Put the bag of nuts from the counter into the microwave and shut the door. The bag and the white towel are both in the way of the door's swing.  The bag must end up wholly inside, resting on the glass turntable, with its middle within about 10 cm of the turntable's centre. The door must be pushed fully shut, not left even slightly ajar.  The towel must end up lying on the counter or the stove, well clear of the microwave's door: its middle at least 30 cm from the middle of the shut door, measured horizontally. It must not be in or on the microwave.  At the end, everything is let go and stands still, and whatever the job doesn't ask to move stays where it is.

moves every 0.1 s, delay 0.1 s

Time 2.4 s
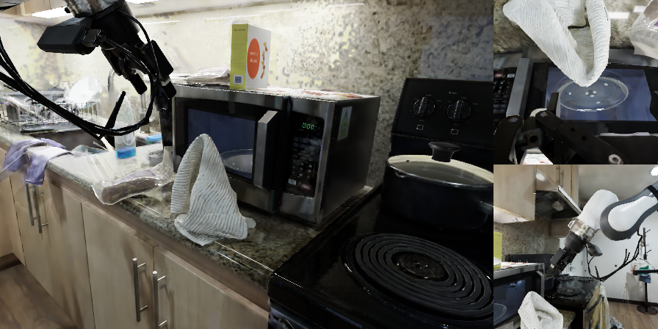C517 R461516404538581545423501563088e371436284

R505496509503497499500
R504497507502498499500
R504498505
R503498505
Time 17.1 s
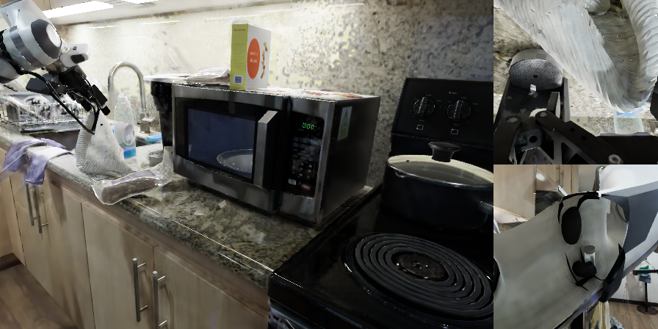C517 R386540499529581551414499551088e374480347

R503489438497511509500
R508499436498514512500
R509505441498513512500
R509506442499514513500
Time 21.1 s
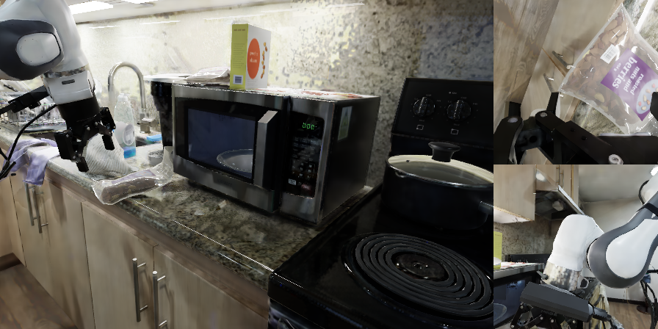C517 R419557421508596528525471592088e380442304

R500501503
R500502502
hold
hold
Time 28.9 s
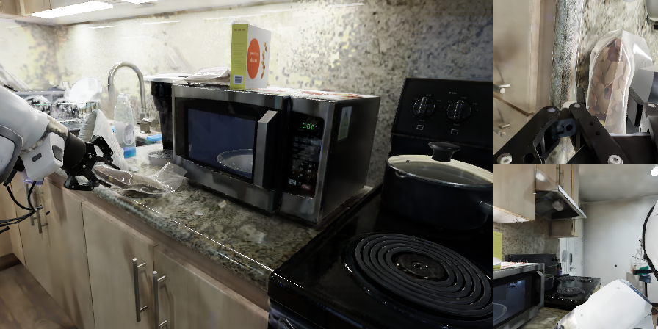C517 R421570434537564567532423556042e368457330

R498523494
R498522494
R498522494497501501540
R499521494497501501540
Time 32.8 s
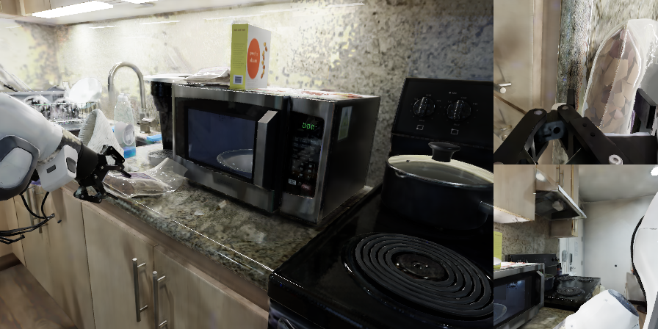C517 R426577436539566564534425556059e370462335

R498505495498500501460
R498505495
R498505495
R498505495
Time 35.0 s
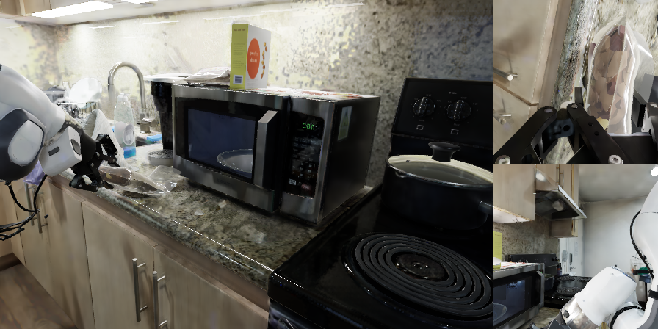C517 R425568427524571566524429567045e379451322

R524464464504496499460
R528466471505501499460
R531467476507504498460
R523467488507503498490
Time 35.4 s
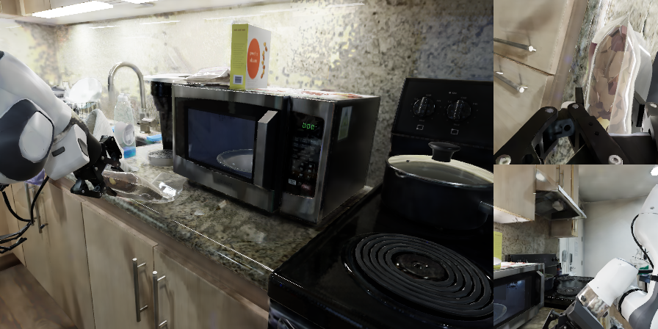C517 R433566413522573565522432570045e387446311

R525468487508503498490
R530467484508503497490
R538467479508505497490
R532467485508504497490
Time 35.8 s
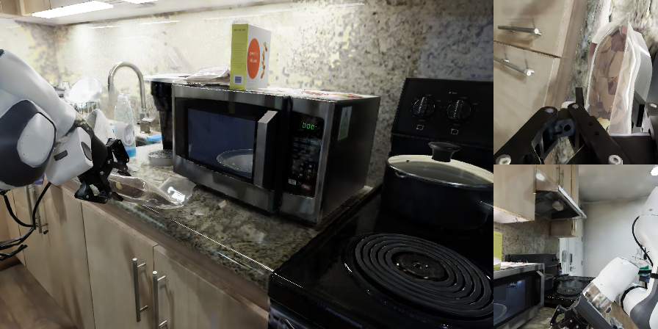C517 R440566406524573563526432569045e389445308

R533467484508504497490
R534467483509504497490
R538466480509505497490
R531466486509504496490e506494478
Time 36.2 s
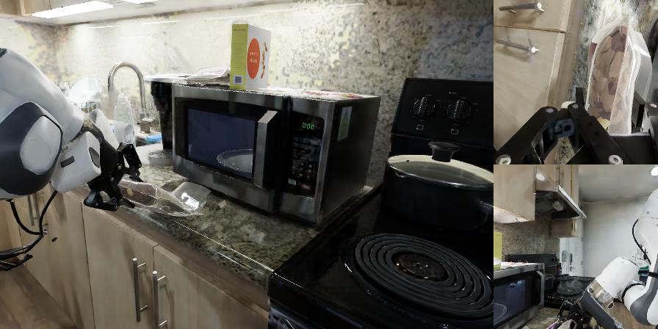C517 R449566399528573562529432567045e391445306

R532464484509504496490e504492476
R531461482509504495490
R535459478508504494490
R528459485508503494490
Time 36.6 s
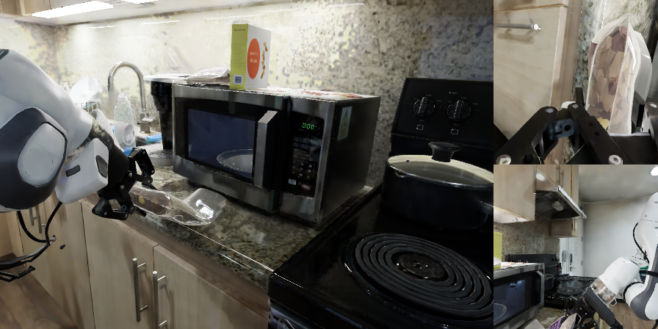C517 R457566390531573561535432564045e394445302

R527457482508503494490
R527454479508504494490
R530452474508506495490
R525454480508505495490
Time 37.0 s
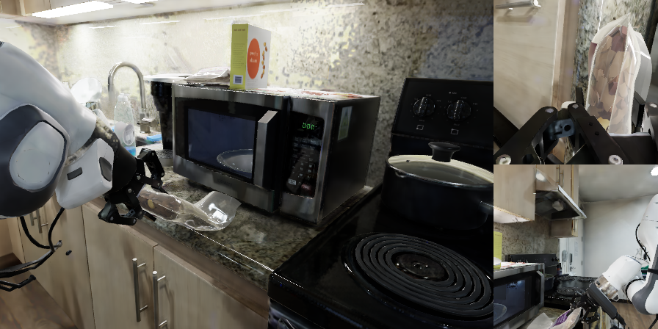C517 R464564382535573559537431562045e395444298

R524453478507506495490
R524452476507506495490
R526450471506507495490
R523453477506506495490
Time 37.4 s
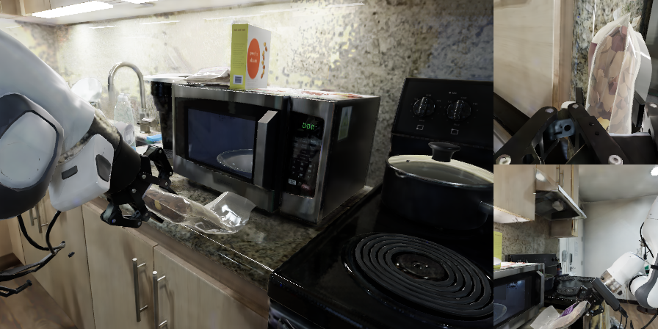C517 R470560374539572558541430559045e394442293

R527454476506506495490
R530455476506507495490
R535455473505508495490
R531457481505506494490
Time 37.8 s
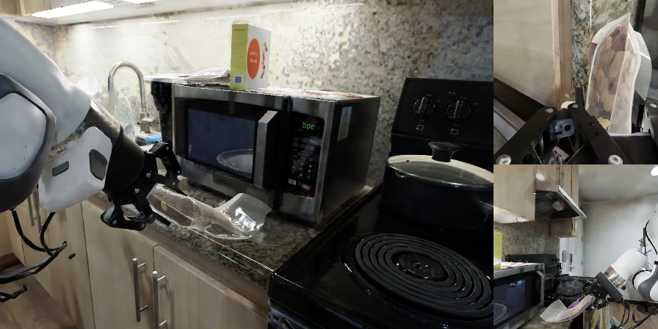C517 R476556364543572555545431556045e392440288

R536458484505506494490
R541459486505506494490
R548460484505507494490
R543462489505506493490
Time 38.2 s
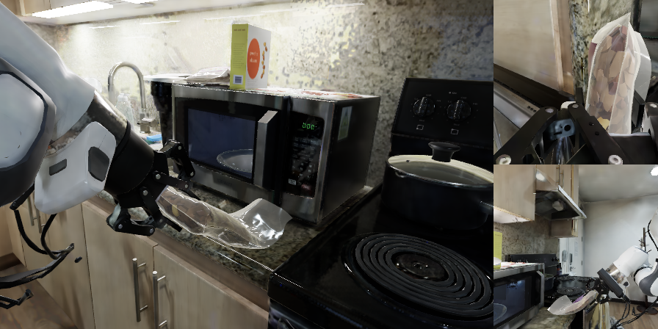C517 R483554356547572551550431552045e392440285

R546465490505506493490
R548469492505506494490
R554470490505506495490
R547471495505504494490
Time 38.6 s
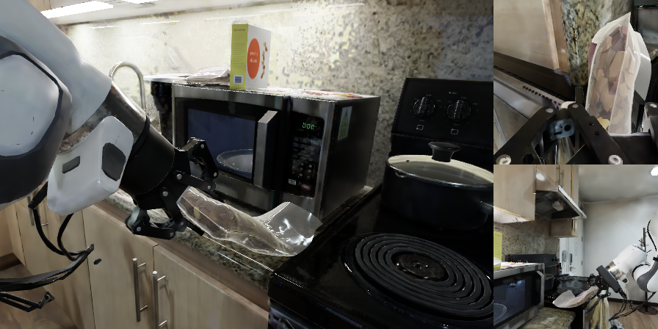C517 R492551350551572547553430548045e393440285

R550471493505504494490
R552472493505505494490
R555471491504506494490
R547471495504504494490e515506496
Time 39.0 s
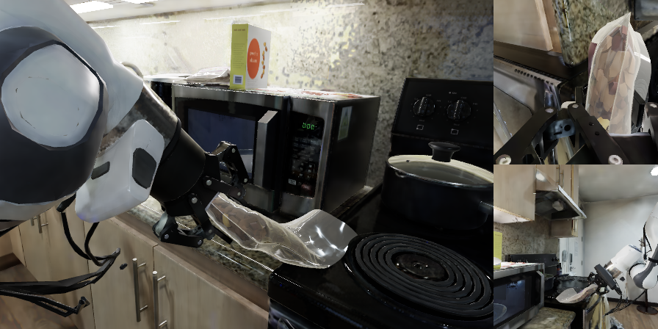C517 R503551345555571544556430544045e398442286

R548475495504504495490e519508495
R550479494504504495490
R549480495504504496490
R542493500503502497490
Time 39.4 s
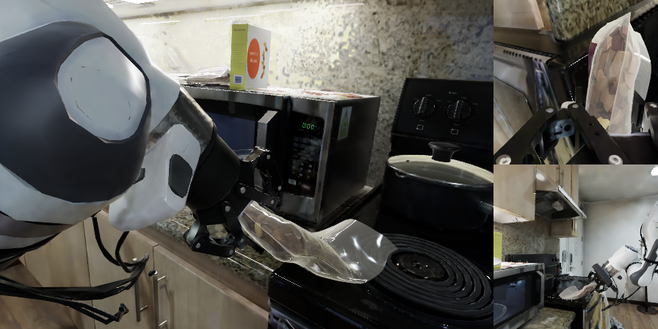C517 R513551340558571539559430540045e403444285

R533503506502500497490
R524506509
R518513510
R517518510e521514508
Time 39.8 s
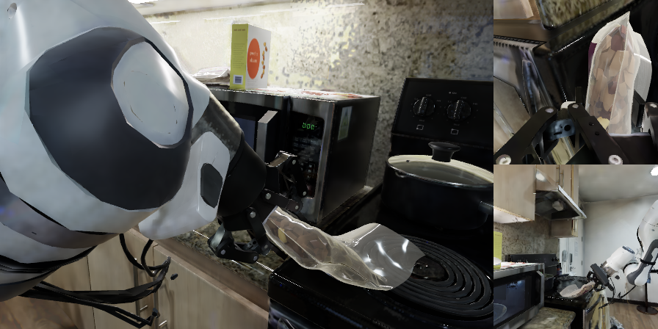C517 R520552338559571539559429538045e407446286

R517522509e523515508
R516522507
R513525505
R511527502
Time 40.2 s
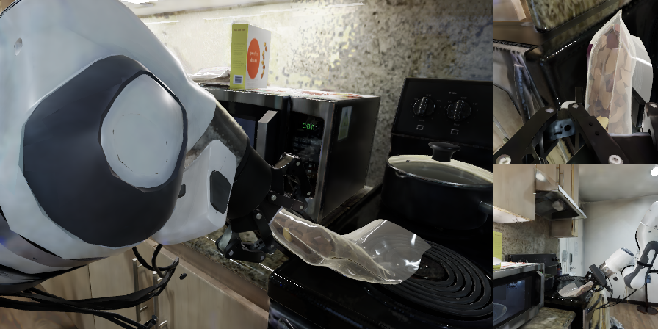C517 R522552341561568540558427537045e409447287

R511529502
R511532502
R511534502497499501490
R511537502497499502490
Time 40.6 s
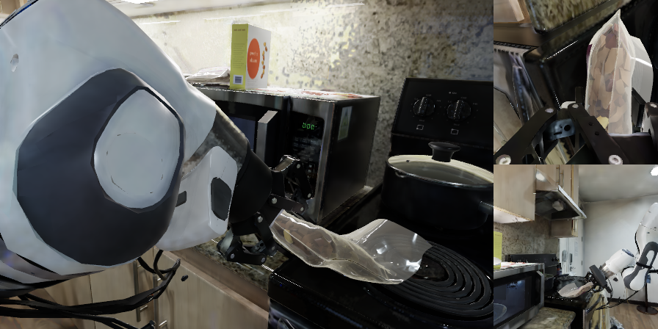C517 R522553341561567542557426536045e410448287

R511536502497499502490
R511536501496499502490
R511536501496500502490
R511535500496500502540
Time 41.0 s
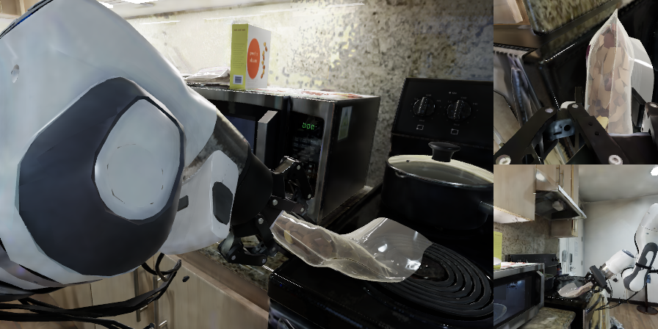C517 R522553342561567543556425536045e411449288

R508535499496500503540
R506535497496500503540
R506524500497499501534
R509508503499499499525
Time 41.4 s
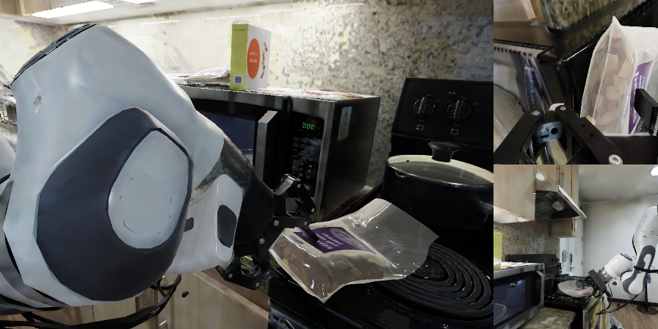C517 R522561340559570540560429537067e413451289

R510499504500498497516
R511494505500498496507
R511490505501498496500
R508492505501499497500
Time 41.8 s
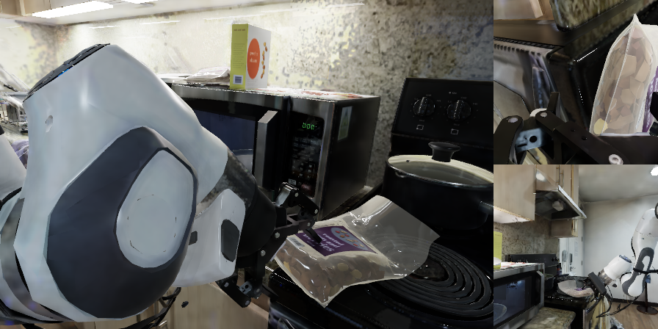C517 R523564340558571539560430539088e415452290

R505493504
R502494503
R499495502
R498497501
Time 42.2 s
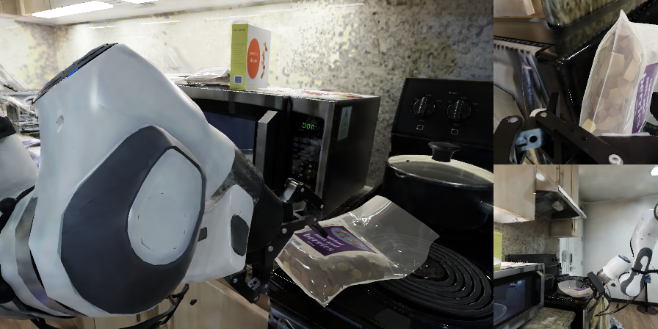C517 R525563341560570540558428539088e416453291

R498498500
R498499499
R498499499
R498500499
R498500499
R498500499
R498500499
R498500499
R498500499
R498499499
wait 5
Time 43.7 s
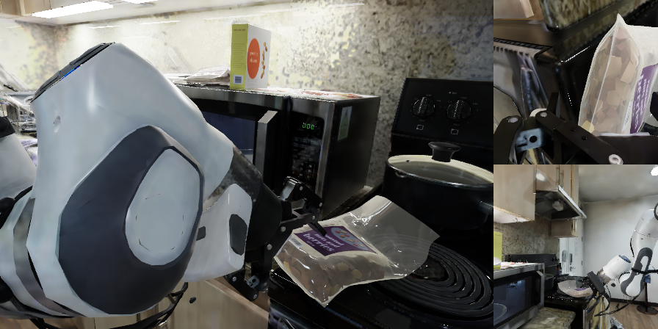C517 R525562342560569540558428539088e416453291

hold
hold
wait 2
R492493494499508501500
R484486488499516502500
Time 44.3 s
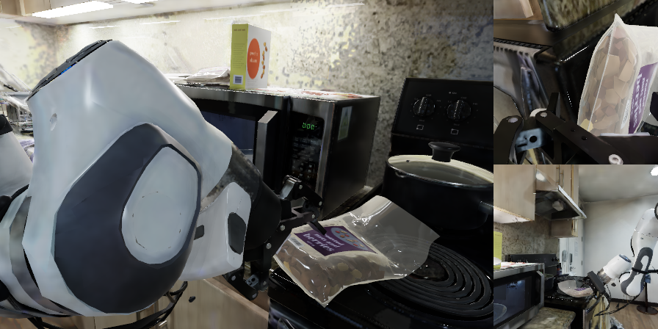C517 R525562341560569540558428538088e414452291

R475478484497521503500
R465472483496523505500
R470467490492513508500
R478463496488502512500e450473476
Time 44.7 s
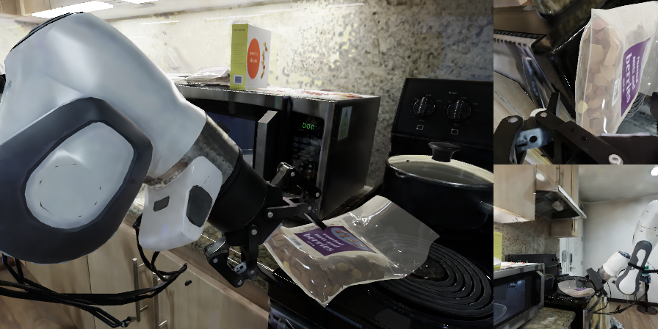C517 R521557337566571526565430528088e403447295

R490460499486493514500
R501457500484488513500
R508457505484484511500
R511460510484483510500
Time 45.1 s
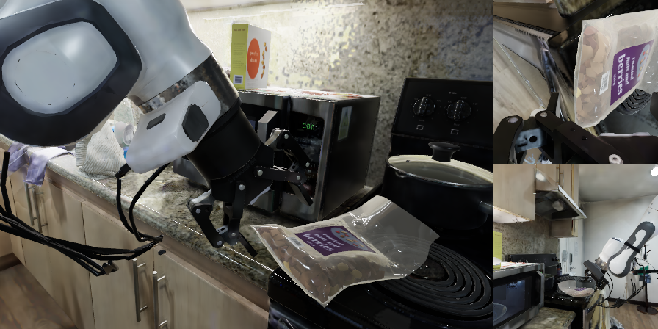C517 R516547337554583517573444540088e392440289

R511467519485480506483
R510473526486479503483
R508480531488477499485
R506485534489477497500
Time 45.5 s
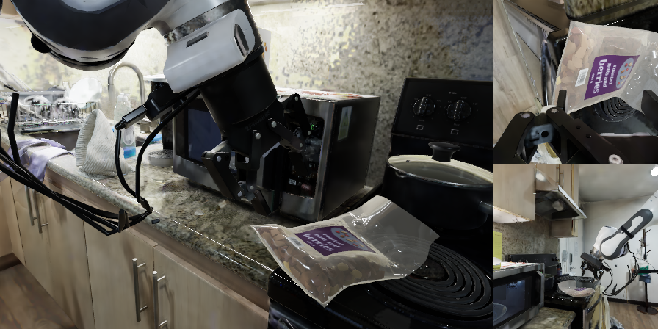C517 R516537341545588515565456562072e389439286

R505488536490476495500
R505489537491476494500
R505490538491476494500
R506490539492476493500
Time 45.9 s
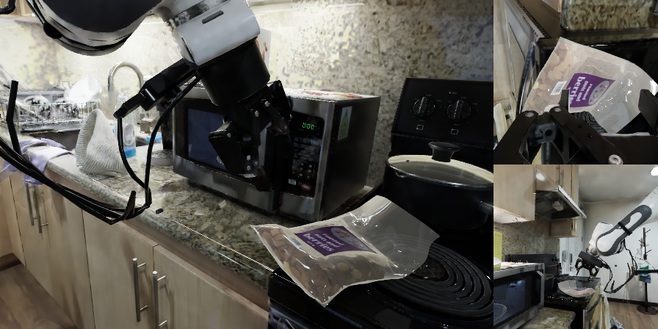C517 R514534351545588518545460580070e389439288

R507489540492475493500
R507489541492475493500
R508489542492475492500
R508489542493475492500
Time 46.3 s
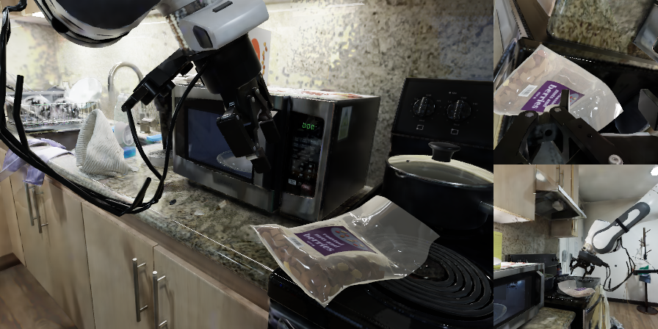C517 R512531361545587523520465592070e389439289

R508490542493475492500
R508490542493476492500
R508490542493476492500
R508490542492476492500
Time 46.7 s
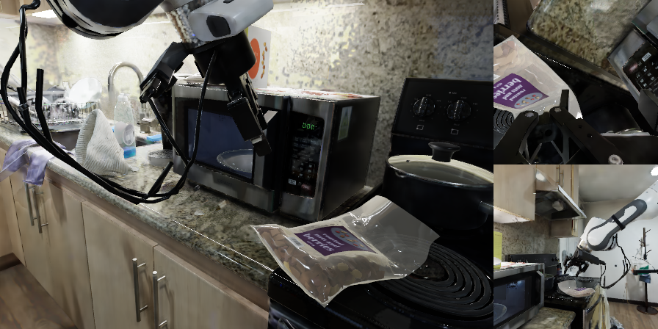C517 R510528372544585529494471596070e389440292

R507490542492475493500
R507491542492475493500
R507491542492475493500
R508491541492476493500
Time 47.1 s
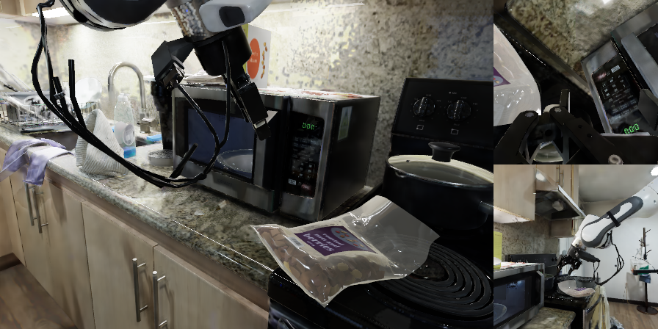C517 R508525383542584534467480592070e390441294

R508491541492476493500
R508491541493476494500
R508492541493475494500
R508492541493475493500
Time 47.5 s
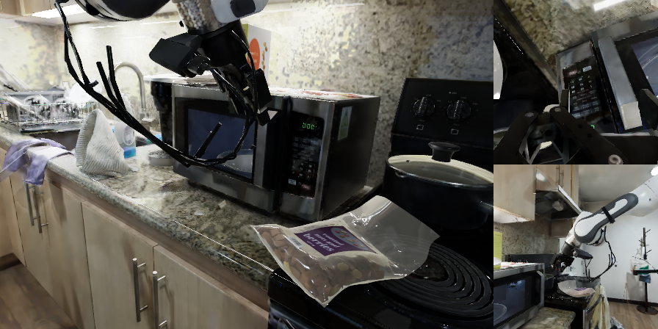C517 R506522393538584538443489582070e392443297

R513502542493478494500
R516512542494482495500
R518514532496488497500
R521520527498493498500
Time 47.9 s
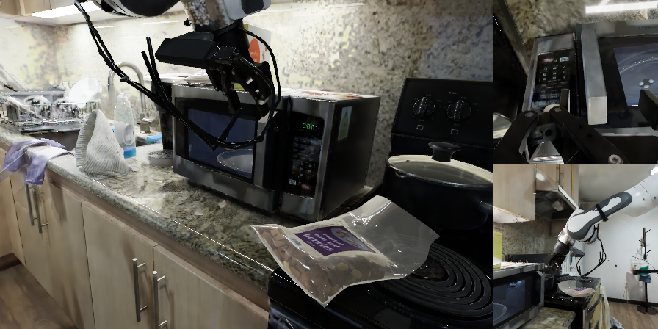C517 R505521403535585540426498568070e396445301

R522521521499497499500
R522520519
R519514516
R518512516
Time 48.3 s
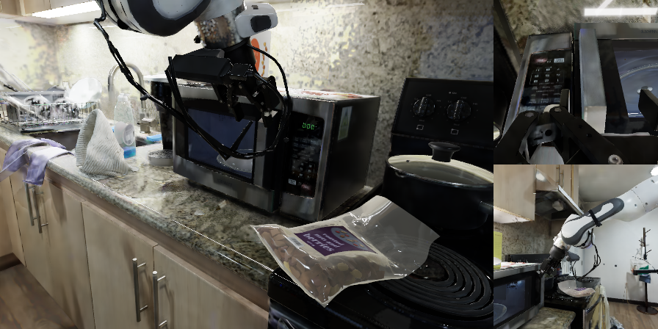C517 R508527407533586540424499564070e400448305

R518510515
R517510514
R517510514
R517510513
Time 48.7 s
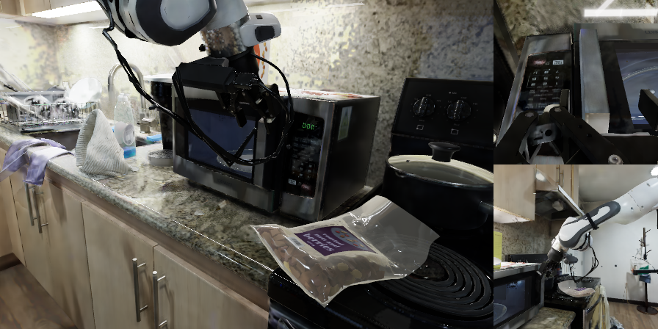C517 R509530409532586539423499564070e402450307

R517510513
R517510513
R516508513
R514505512
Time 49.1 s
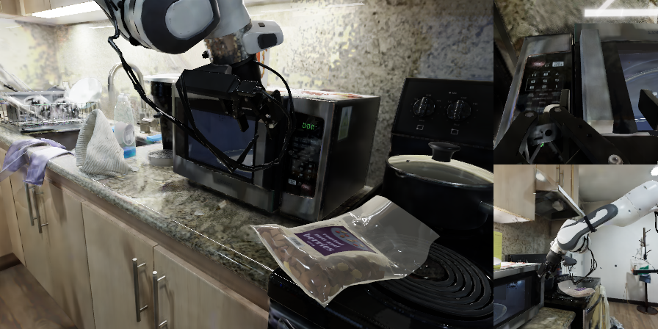C517 R510533410532586539423499564070e403452309

R513503510
R512501509
R512501509
R512501509501500498460
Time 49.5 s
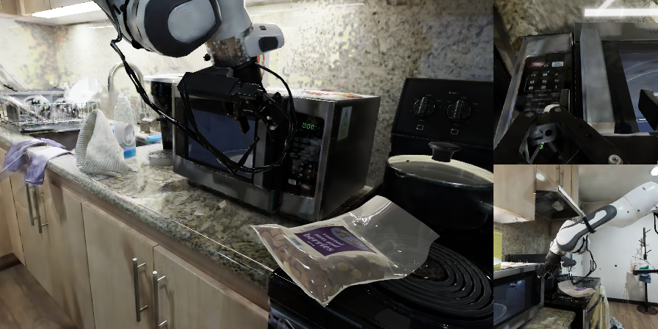C517 R511533411533586540423499564070e404453310

R511502507501500498460
R508503505501500499460
R505502503500500499460
R502500501500500500460
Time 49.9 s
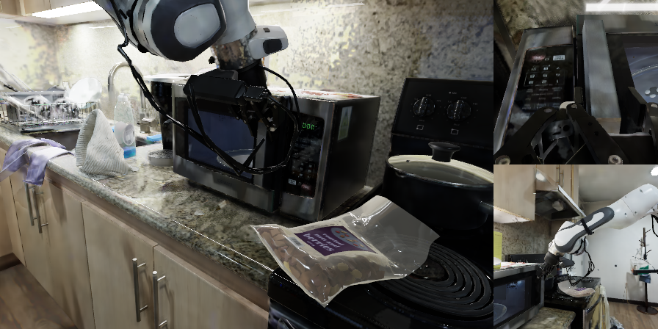C517 R513534413534585541423500564041e406454311

R500498500500500500464
R498498500500500500474
R497498500500500500475
R497498500500500500475
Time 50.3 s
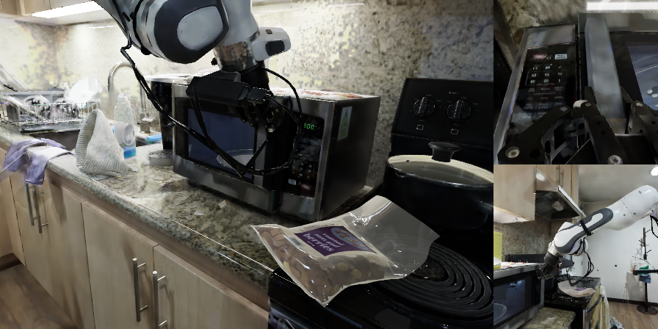C517 R514534413534585541423500564025e406455311

R497498500500500500475
R497498500
R497498500
R497498500
R497498500
R497498500
R497498500
R497498500
R497498500
R497498500
R497498500
R497498500
R497498500
R490498494500503500490
R484498488500506500490
R473498479500510500490
R464498473500514500490
R464498474500513500490
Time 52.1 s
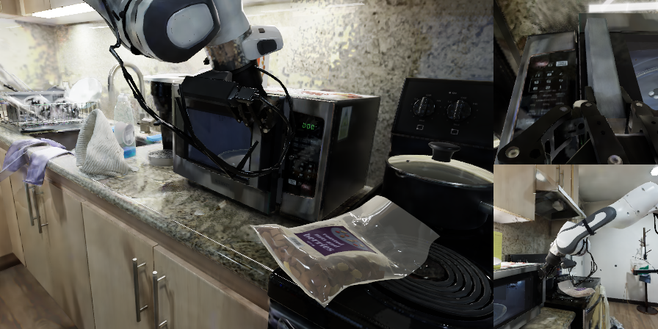C517 R511534409536585538427500568025e402452310

R460498474500514500490
R458498474501515500490
R456498475501515500490
R454498476501516499490
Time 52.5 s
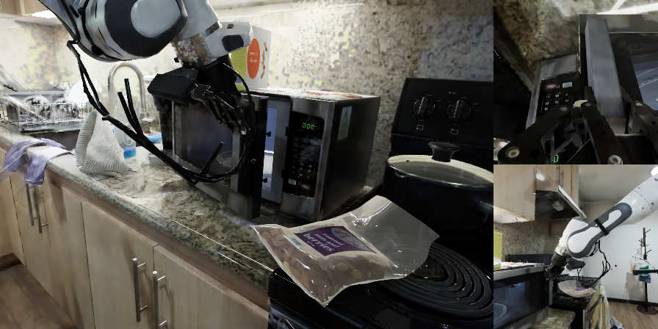C517 R501534402541585532438500578025e394446305

R452498478501516499490
R453498480501516499490
R452498482501516499490
R451498484501516500490
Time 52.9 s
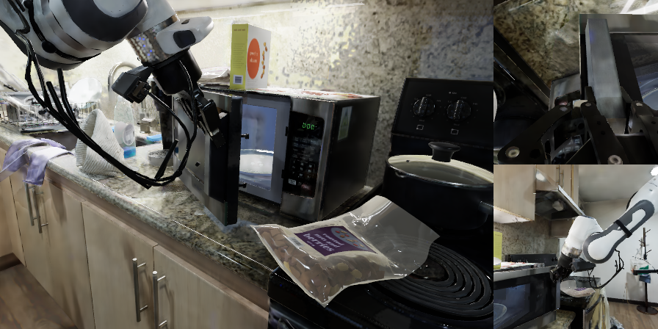C517 R488534395546585525452501588025e386441297

R453498486501515500490
R452498489501515499490
R452498490501516499490
R453498492500516499490
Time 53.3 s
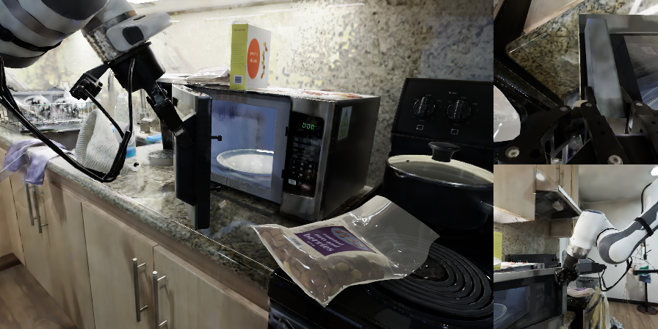C517 R474534390549585517466500594025e380438289

R453498494500516499490
R453498496500516498490
R456498498500515498490
R456498500500515498490
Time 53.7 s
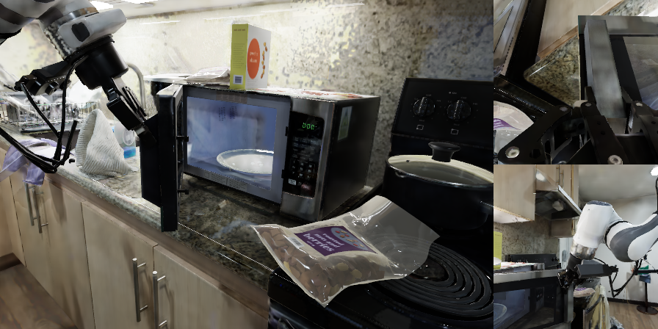C517 R458534388550586509483500599025e376436284

R457498502500515497490
R458498503500515497490
R458498505500515497490
R459498507499515498490
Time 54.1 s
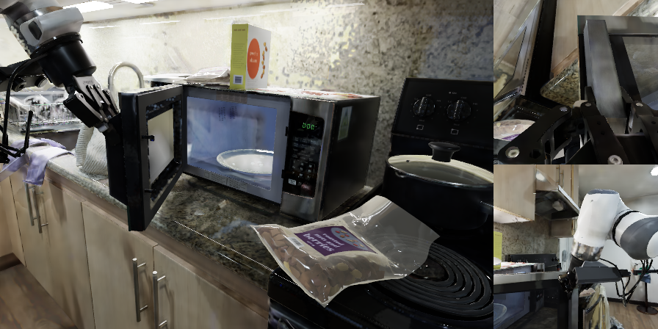C517 R444534389551586501499499600025e373436283

R461498507499516498490
R461498509498517499490
R461498510497518499490
R462498511497518499490
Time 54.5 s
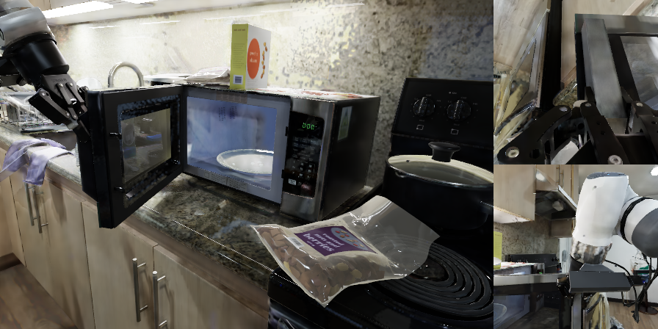C517 R430534391552585495513498599026e371436285

R461498513497518500490
R460498515497519500490
R460498516497519500490
R461498518497519500490
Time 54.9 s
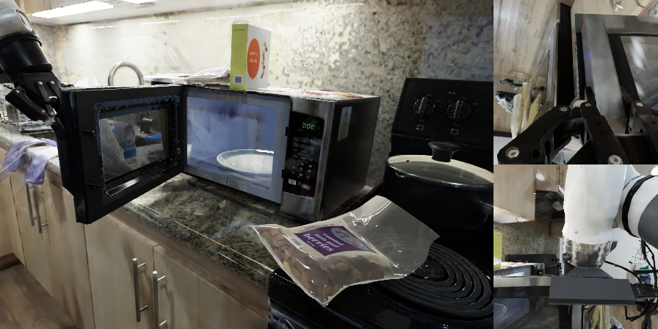C517 R417534396551585488527498596026e370437291

R464498518497518500490
R468498517497517500490
R473498515497515500490
R479498511497512500490
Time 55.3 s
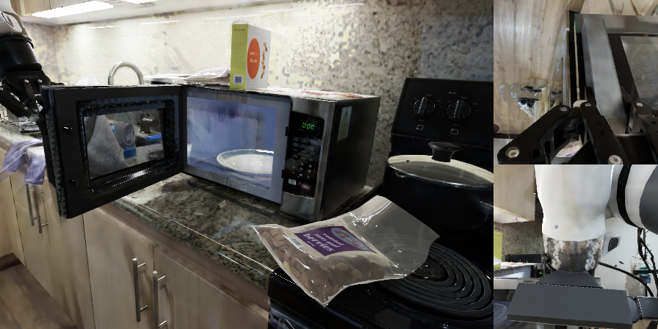C517 R407534401549585481540498592026e370439300

R483498509497511500490
R486498507497510501490
R488499506497509501490
R489499506497509501490
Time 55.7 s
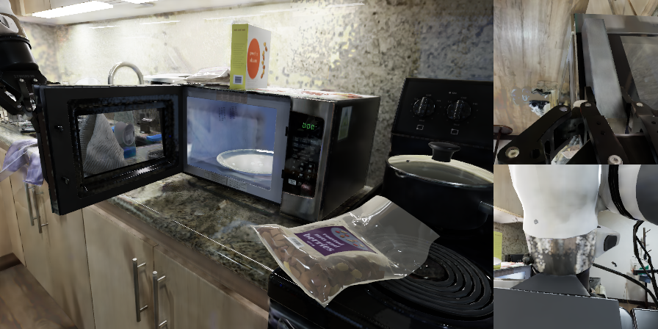C517 R402534405547585478546498589026e370441305

R490499505497508501490
R490499505497508500490
R490499505497508500490
R492499504497508500490
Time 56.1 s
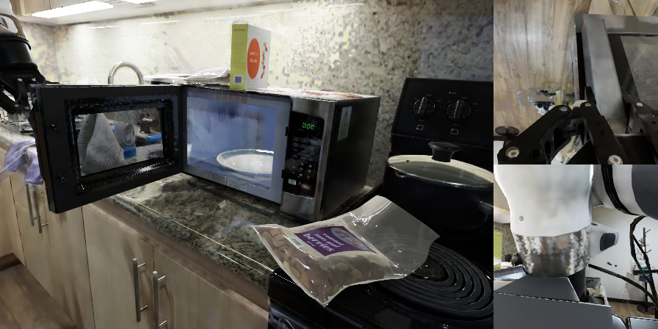C517 R400534407546585476549498587026e370442307

R494499502497507501490
R496499500497506501490
R498499499497505501490
R498499499497505501490
